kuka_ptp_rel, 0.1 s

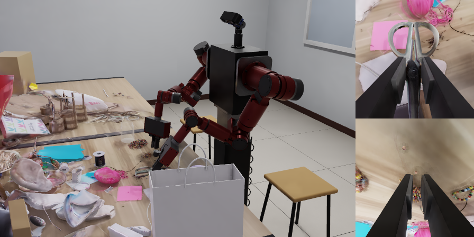R joints 150 -120 35 39 30 -86 27, 442 -60 41, 15 9 -98, -51 86 0, 11. L joints -102 -114 111 -101 20 84 3, 533 265 83, 56 -17 -81, -32 -95 -3, 20. Camera 938 1681 857, -32 -88 -34, -94 34 0

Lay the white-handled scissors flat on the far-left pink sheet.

R: GRIP(10.7)
L: PTP_REL {A1 -0.97, A2 -0.52, A3 -2.11, A4 3.95, A5 3.79, A6 -5.20, A7 -5.87}
L: GRIP(14.2)
